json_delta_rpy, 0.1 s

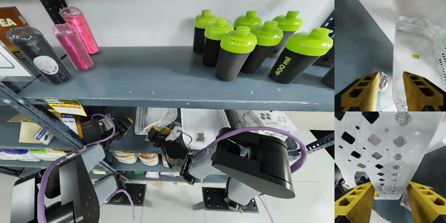R 246 77 153, 89 45 -1, 34 -68 -65, 58. L 291 240 108, 83 -44 -35, 8 -52 85, 43. Camera -56 12 625, 65 5 -76, 5 -100 -2

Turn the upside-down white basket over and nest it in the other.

{"right": {"position": {"x": 0.2, "y": 0.3, "z": 0.2}, "rotation": {"roll": 0.1, "pitch": 0.0, "yaw": 0.2}, "grip": 0.19}, "left": {"grip": 0.45}}
